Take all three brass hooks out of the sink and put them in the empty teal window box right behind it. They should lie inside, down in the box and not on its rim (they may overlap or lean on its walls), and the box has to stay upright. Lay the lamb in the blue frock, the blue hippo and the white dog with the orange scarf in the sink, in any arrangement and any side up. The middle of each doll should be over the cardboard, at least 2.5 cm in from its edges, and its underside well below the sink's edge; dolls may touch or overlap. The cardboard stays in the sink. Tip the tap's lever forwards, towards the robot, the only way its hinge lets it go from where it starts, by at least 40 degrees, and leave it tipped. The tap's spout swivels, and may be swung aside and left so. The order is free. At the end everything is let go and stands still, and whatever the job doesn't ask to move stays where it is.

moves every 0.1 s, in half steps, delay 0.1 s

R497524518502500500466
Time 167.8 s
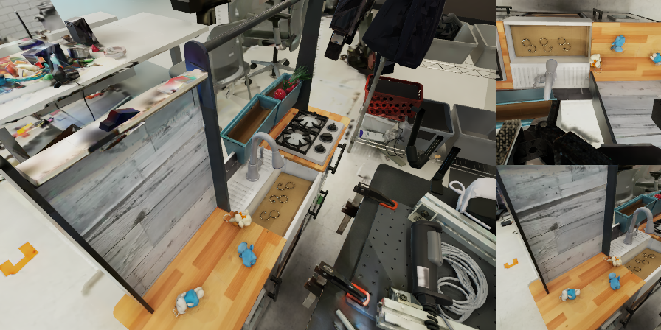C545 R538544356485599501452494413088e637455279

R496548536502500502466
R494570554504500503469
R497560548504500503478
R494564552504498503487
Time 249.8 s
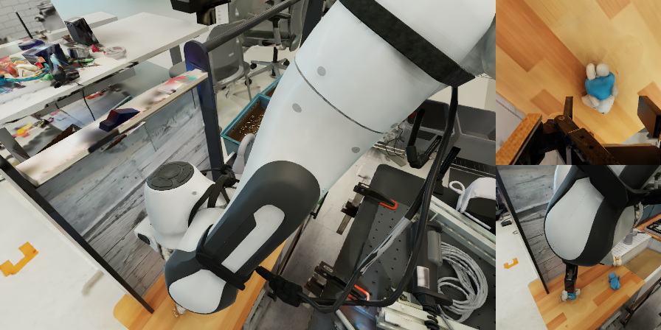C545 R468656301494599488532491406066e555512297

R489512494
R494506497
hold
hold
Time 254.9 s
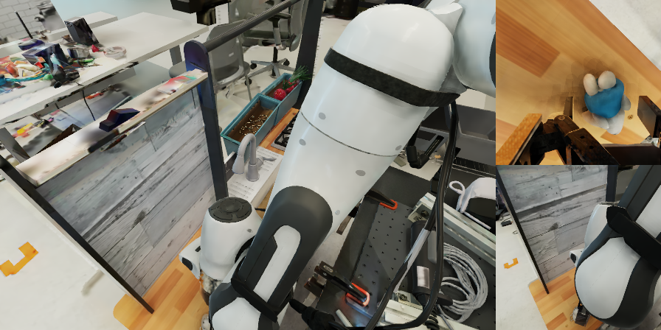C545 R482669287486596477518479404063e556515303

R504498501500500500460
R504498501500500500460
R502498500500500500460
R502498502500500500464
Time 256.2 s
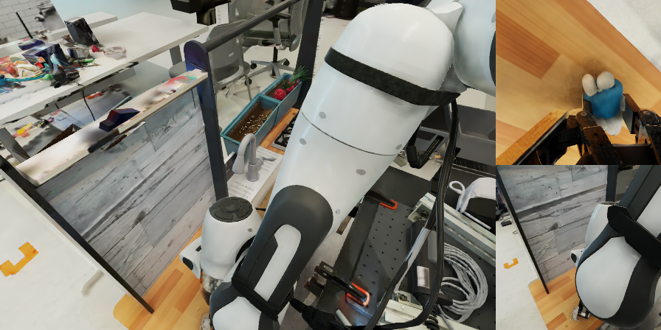C545 R482669287486596476517479404035e557513304

R529402545
R546392568503498496490
R560422580503498494490
R570452582503494492490
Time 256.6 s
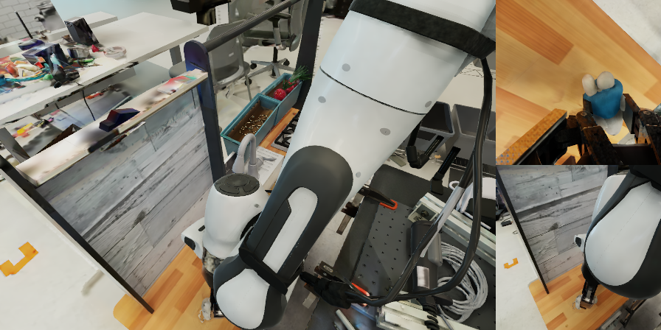C545 R485655296484596478515481403035e561504307

R573480580504492490490
R556496557503492492490
R550500556503492492490
R547500560503492494490
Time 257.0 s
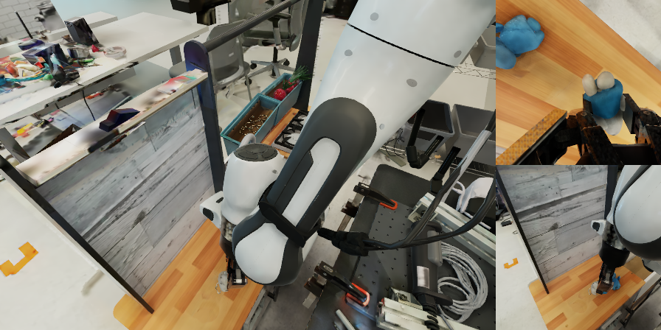C545 R493653307486597480514482403035e566498312

R549498572505490495490
R541496561503490494490
R542496565503492494490
R544496568503492494490
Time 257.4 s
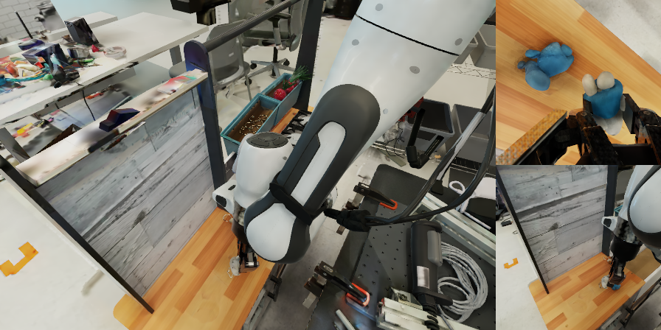C545 R500653317487598482514484402035e569497315

R549496576505492495490
R539498559503492494490
R541500563503492494490
R542502565503490494490
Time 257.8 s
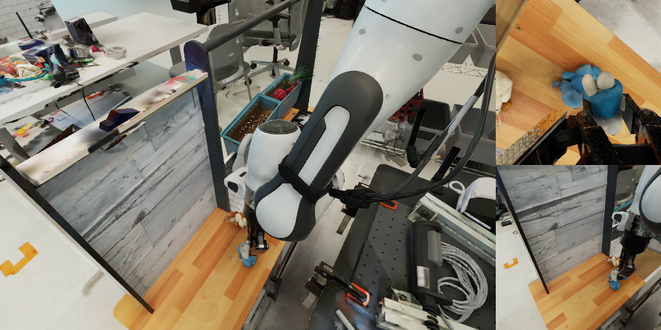C545 R506653327489598485513486402035e572496318

R547504576503490492490
R537504560503492494490
R537508564503492494490
R536512568503492494490
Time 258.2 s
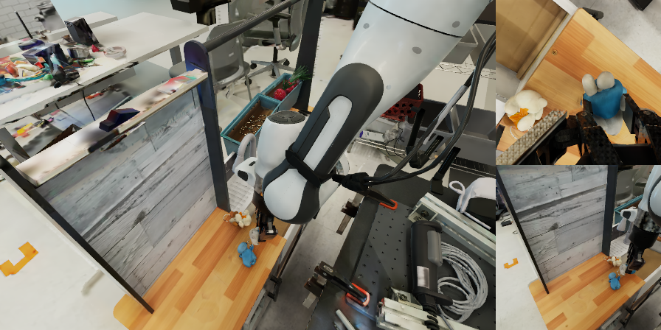C545 R512654337490599487513489401035e574496321

R541516577503490494490
R531516563501492494490
R528522567501492494490
R525528573501492494490
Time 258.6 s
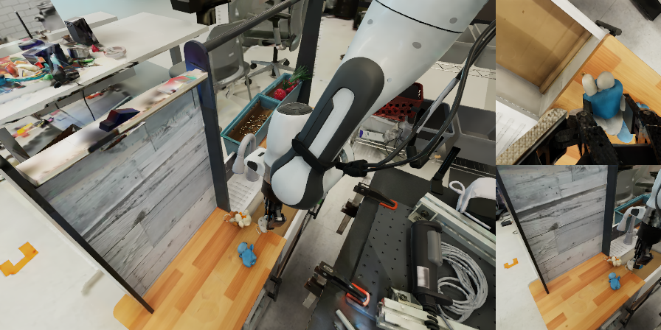C545 R518655347492599490513491401035e576496324

R526536583503492494490
R518536568503492496490
R519540570501492496490
R521542574501492496490
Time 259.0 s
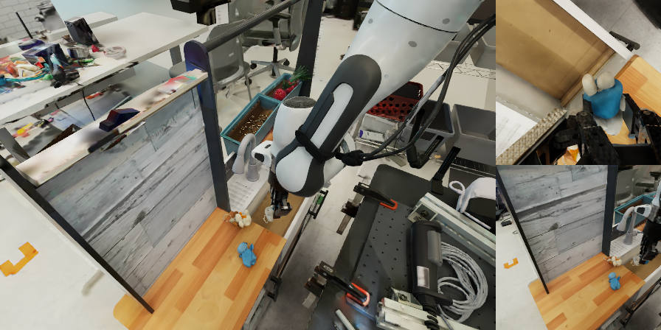C545 R523657356493599492513493401035e577498328

R525544587503492494490
R519540572503492496490
R519540574503490496490
R521542576501490494490
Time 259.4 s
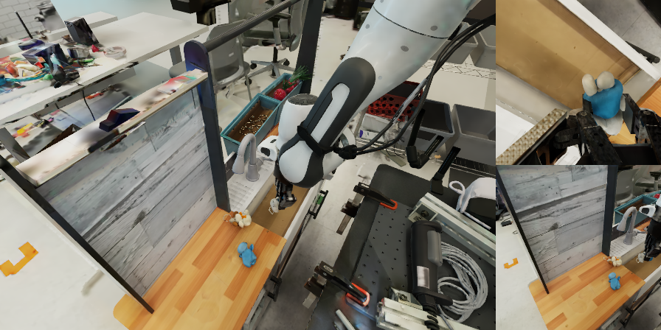C545 R528661367495600494512495401035e579501331

R525544587503492494490
R519540572501492496490
R521542574501492496490
R522542578501492494490
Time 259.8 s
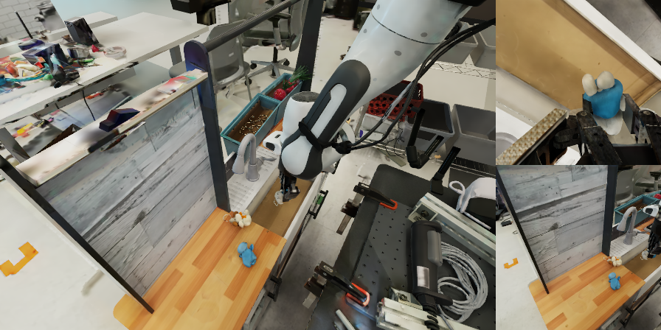C545 R532664377496600496512496401035e580505335

R527544589503492494490
R519540572503492494490
R521544574503490496490
R522550576501490494490
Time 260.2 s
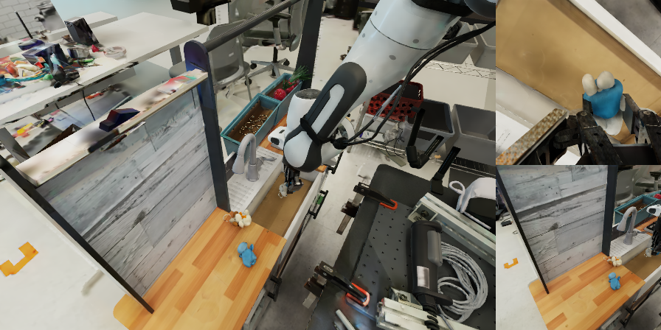C545 R537667387497600498512499401035e581510339

R527554585501490494490
R518546568501492496490
R511562556501492496490
R506572541501492496490
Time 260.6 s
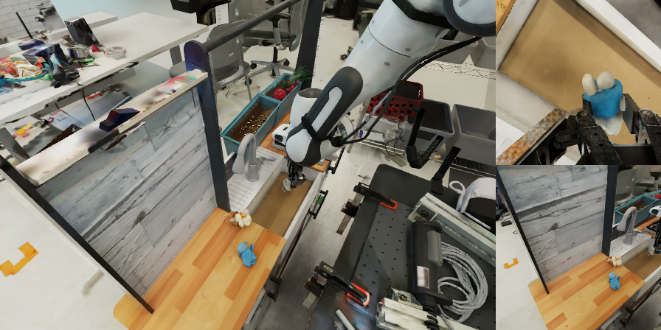C545 R542672396498600500512500401035e583515342

R503578535501490496490
R500568528501490496490
R496562524500490498490
R495554521500492498490
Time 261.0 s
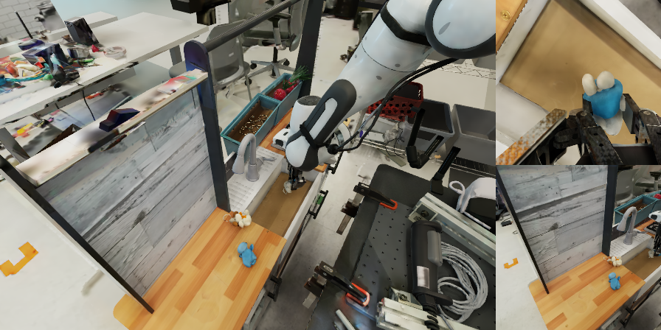C545 R543679398499600500513500401035e582522344

R493550519500492498490
R493544517500492498490
R496542516500492498490
R496540514500492498490
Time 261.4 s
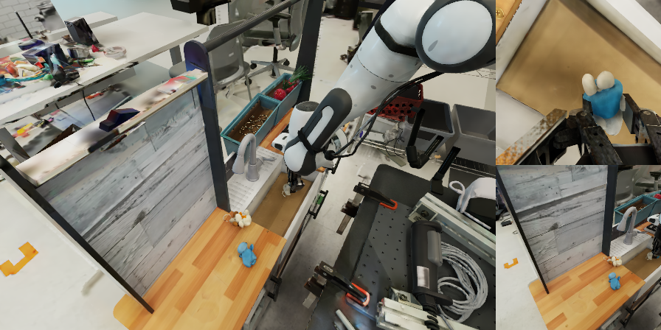C545 R542683399499600500513500401035e582526344

R496538514500492498490
R496538514500492498490
R496536514500492498490
R496532514500492498490
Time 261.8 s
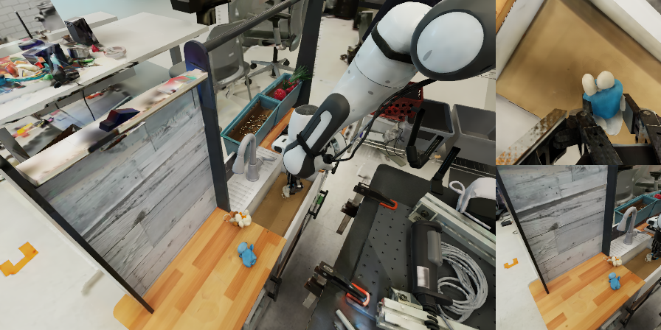C545 R542686399499600500513500401035e582529345

R498526514500492498490
R498522512500492498490
R498520512500492498490
R498518512500492498490
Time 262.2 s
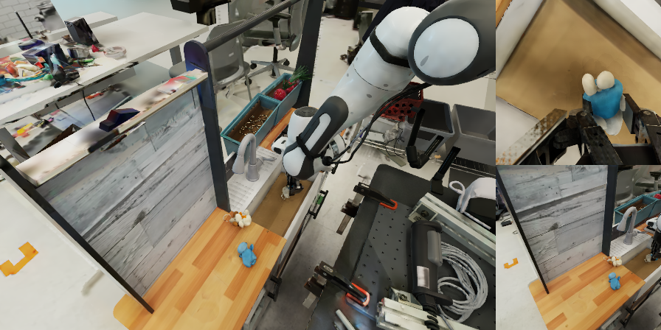C545 R542687399499600500513500401035e582531345

R498518512500492498490
R498516510498492498490
R499512506
R497506504
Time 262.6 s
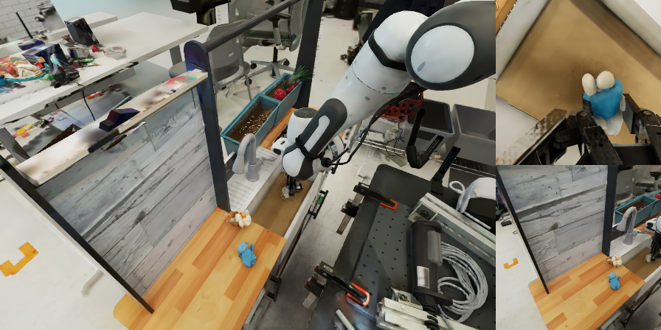C545 R542689400500600500516500401035e582533345

hold
hold
hold
R500498498
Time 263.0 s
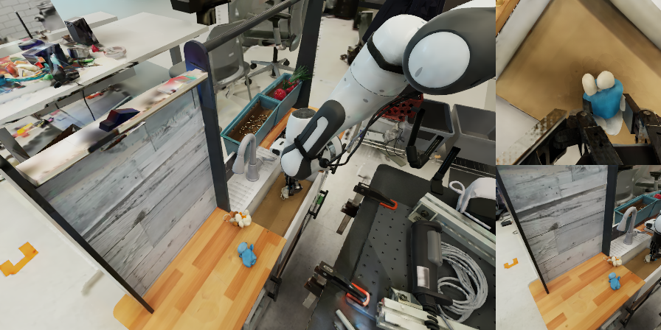C545 R542690401500600500517500401034e582534345

R503498496
R503498496
R502498498
R502498498
R503498496
R503498496
R503490496500502500537
R503482496500502500537
R508440487500502502536
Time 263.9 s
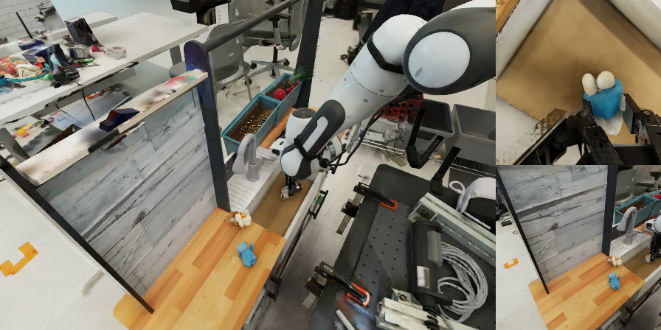C545 R542690401500600500517499401043e582532345

R516398476500504502528
R495372453499510506520
R475360429499516508511
R453382414498520512500
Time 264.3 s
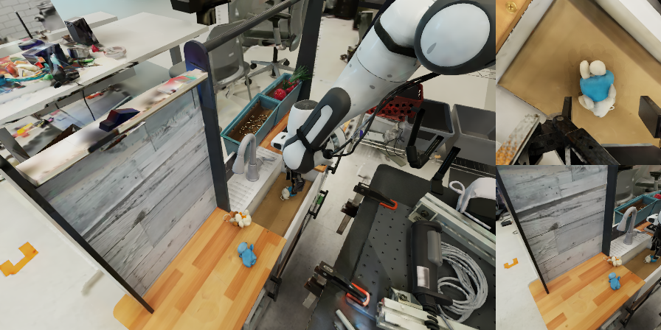C545 R541678398499600499515499401072e582523343

R443408408498522512500
R441432410498522510500
R458454433499520508500
R457460441501520508500
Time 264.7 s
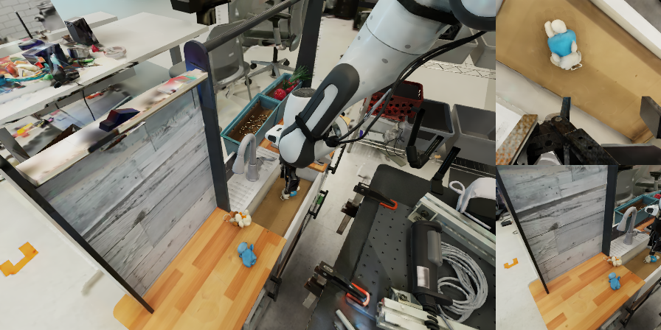C545 R532667386495600497509497400071e581511339

R452458444500522510500
R442452440500522510500
R453458450501520508500
R449454448501520508500
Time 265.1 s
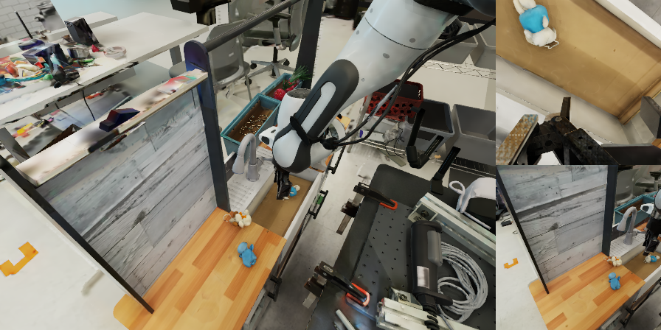C545 R524663378492600496503496400071e579507335

R448454445500520510500
R441450440498522510500
R455458452499520508500
R451456450499520508500
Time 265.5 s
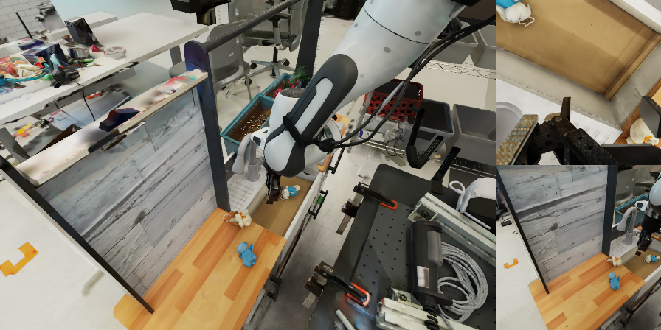C545 R516658370488599495497494400071e577503331

R451456448498520510500
R449456448498520510500
R453458452501520508500
R461478462501518506500
